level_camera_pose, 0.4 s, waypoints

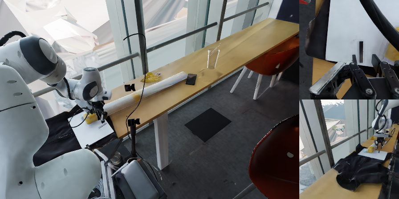R -356 791 746, -8 99 -9, -71 0 71, 36. Camera 863, -5 66 75, 100 7 0
R411698437492599491429500571036

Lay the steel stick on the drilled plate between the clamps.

R410708436492599491429500571036
